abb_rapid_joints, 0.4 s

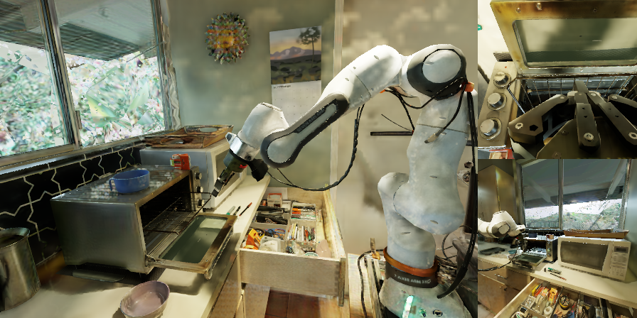R joints 18 -16 -14 -142 -6 164 2, 581 45 211, 57 7 -82, -10 99 1, 0. Camera 193 758 508, 37 -90 -22, -93 -37 -5
MoveAbsJ [17.8,-15.5,-14.1,-142.4,-6.1,163.9,1.8], vmax, fine, tool0;
g_MoveTo 0.0;

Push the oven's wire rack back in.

MoveAbsJ [20.6,-3.7,-13.0,-140.9,-3.8,174.0,2.4], vmax, fine, tool0;
